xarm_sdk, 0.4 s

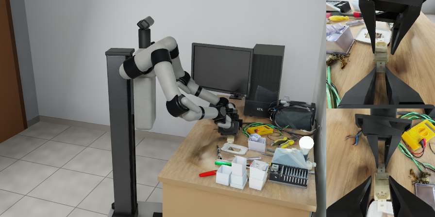R 478 52 43, 19 65 -73, 98 -17 11, 37. L 491 94 20, -13 -86 -49, -99 15 -1, 19. Base. Camera 322 -1732 829, -11 93 -34, 99 12 0
right.set_servo_cartesian([478.2, 51.6, 43.3, 171.5, -42.3, 86.2])
right.set_gripper_position(353)
left.set_servo_cartesian([491.1, 94.5, 19.9, -179.3, -60.3, -99.2])
left.set_gripper_position(175)
base.move(0.0, 0.0, 0.0)

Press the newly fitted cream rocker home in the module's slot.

right.set_servo_cartesian([478.5, 53.0, 47.8, 171.4, -42.5, 86.5])
right.set_gripper_position(356)
left.set_servo_cartesian([491.3, 94.5, 19.8, -179.3, -60.3, -99.2])
left.set_gripper_position(138)
